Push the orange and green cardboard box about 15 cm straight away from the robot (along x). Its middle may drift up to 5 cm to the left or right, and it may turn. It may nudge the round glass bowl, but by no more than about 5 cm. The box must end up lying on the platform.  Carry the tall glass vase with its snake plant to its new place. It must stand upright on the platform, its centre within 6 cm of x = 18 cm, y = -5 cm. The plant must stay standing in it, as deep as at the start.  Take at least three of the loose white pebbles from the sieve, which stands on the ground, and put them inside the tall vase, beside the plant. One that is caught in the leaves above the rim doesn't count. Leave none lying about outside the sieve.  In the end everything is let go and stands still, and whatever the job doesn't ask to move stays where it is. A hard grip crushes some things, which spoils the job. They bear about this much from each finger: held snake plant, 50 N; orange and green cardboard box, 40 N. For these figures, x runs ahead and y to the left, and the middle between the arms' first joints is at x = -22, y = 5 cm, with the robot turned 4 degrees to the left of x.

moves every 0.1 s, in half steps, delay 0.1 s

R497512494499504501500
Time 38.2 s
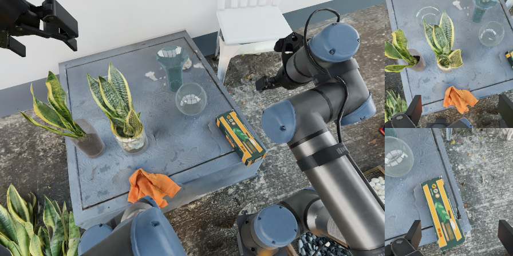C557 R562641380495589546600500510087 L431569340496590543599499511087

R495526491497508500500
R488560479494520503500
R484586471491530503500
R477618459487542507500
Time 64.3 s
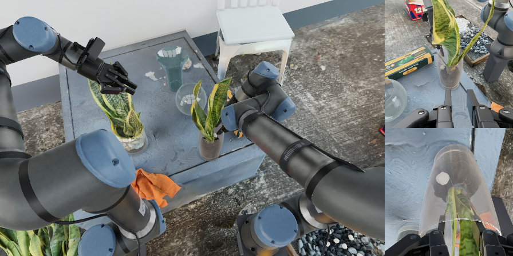C557 R518697376452586484531500405034 L446642384579560487485499401020

R525448506
R535430508
R559430496
R574450479
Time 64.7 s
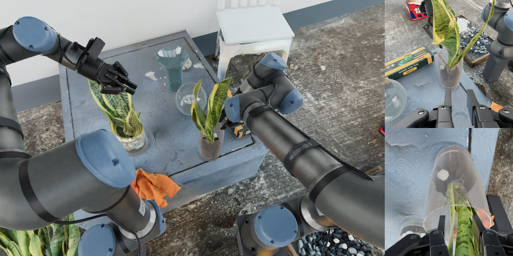C557 R524687377452586484531500405034 L446642384579560487485499401020

R601480458
R614500446500500497500
R619542436500500494500
R612568434503500492500
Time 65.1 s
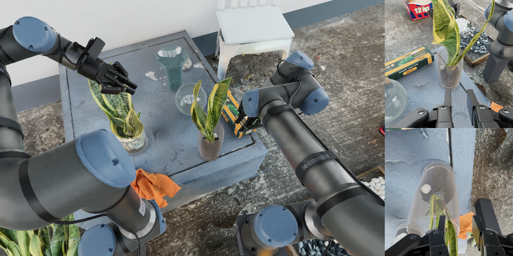C557 R541685370453587485531500405034 L446642384579560487485499401020

R605592436503500492500
R600594437504500490500
R596598438502502490500
R597598437503502489500
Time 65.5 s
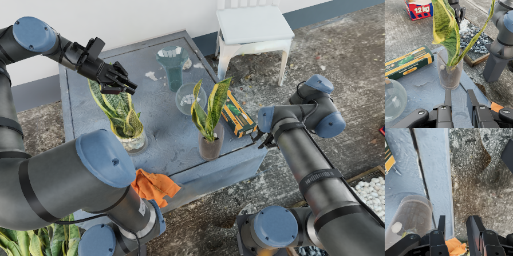C557 R560701358458590486531500405034 L446642384579560487485499401020

R597600437502502490500
R597600437503500489500
R597600437502500490500
R597598437503500489500
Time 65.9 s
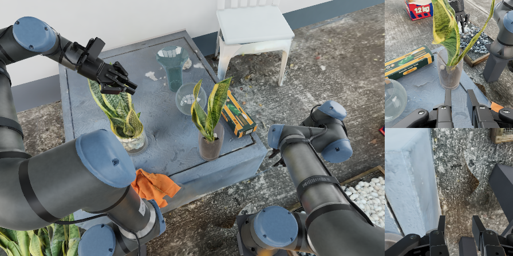C557 R578719347464593488531500405034 L446642384579560487485499401020

R596600435502502490505
R595600434503502489505
R595600434503502489505
R593600435503500489500
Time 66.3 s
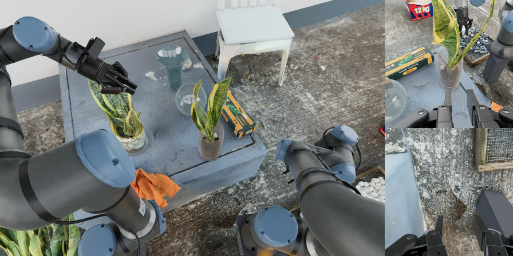C557 R596737335471595491530500405038 L446642384579560487485499401020

R592602434503500489500
R588604432505500487500
R585606430505502485500
R582608430503502483500
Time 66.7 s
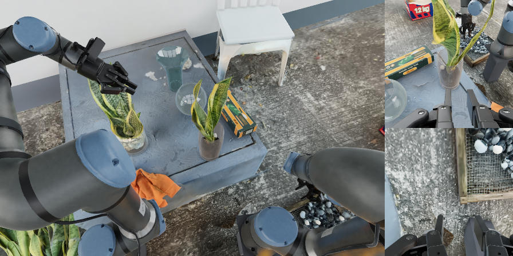C557 R615758322480598494530500405039 L446642384579560487485499401020

R576610427505502482500
R571614426505502479500
R557602432506502480500
R546590442506502480500
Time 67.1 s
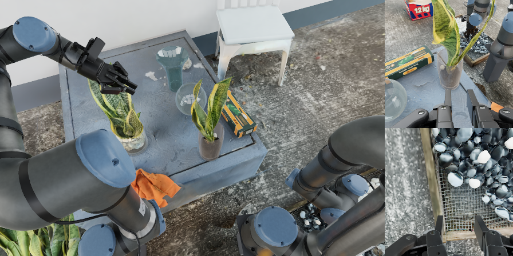C557 R627775311491600497529500404039 L446642384579560487485499401020

R529562458505500487500
R519542471502500490500
R507518487
R503508494
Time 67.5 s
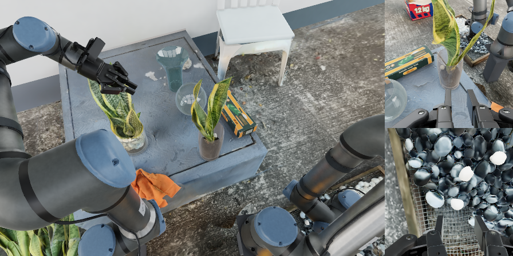C557 R633786304500600500528500404039 L446642384579560487485499401020

hold
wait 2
R499510499
R499520499
R500546500
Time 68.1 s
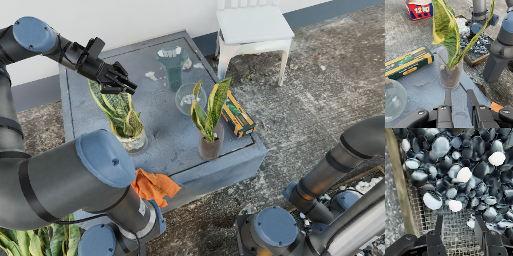C557 R633788304500600500528500404039 L446642384579560487485499401020

R501562501501502501500
R501568501
R501558501
R501542501
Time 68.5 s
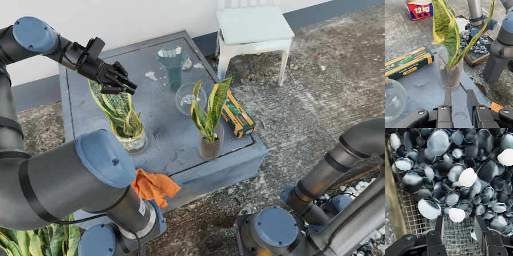C557 R633798304499600500528500404039 L446642384579560487485499401020

R501530501
R501514501500500500461
R500506500500500500461
R501500501500500500462
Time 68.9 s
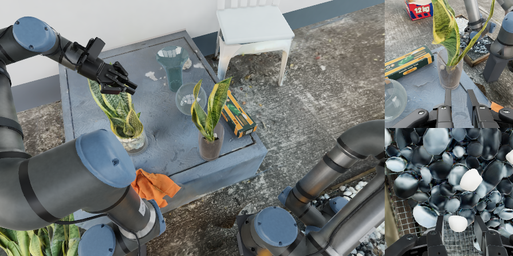C557 R633803304499600500528500404031 L446642384579560487485499401020

R501500501500500500476
R501500501500500500478
R501498501500500500478
R501498501500500500478
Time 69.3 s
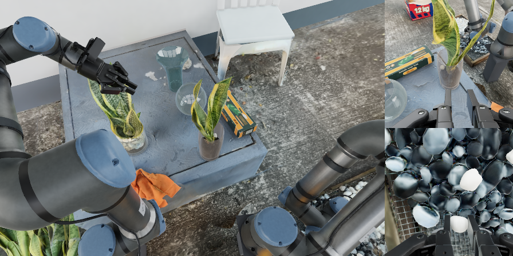C557 R633803304499600500528500404022 L446642384579560487485499401020

hold
hold
hold
R500488500
R500476500
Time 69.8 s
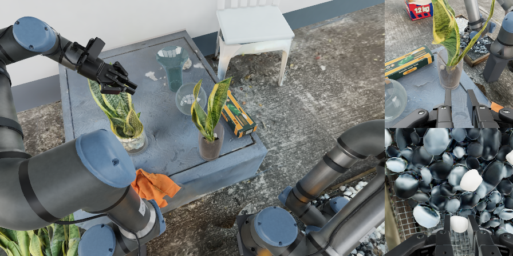C557 R633803304499600500528500404022 L446642384579560487485499401020

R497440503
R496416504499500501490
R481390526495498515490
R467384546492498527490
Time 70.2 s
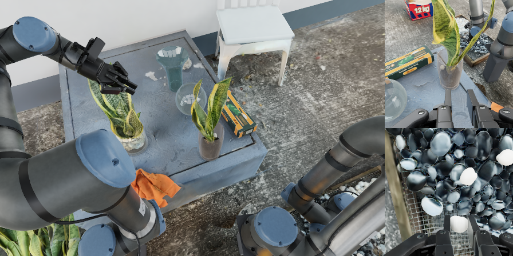C557 R632789305496600498528499404022 L446642384579560487485499401020

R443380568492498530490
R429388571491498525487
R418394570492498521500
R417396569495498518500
